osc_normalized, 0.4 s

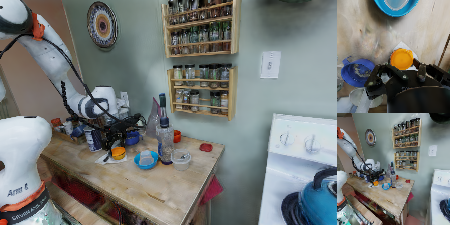R 398 63 40, -3 0 -100, -100 0 3, 78. Camera -70 -618 519, 77 54 -35, 54 -83 -9

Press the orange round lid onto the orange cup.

[0.004, 0.001, 0.000, -0.003, -0.003, 0.001, 0.13]
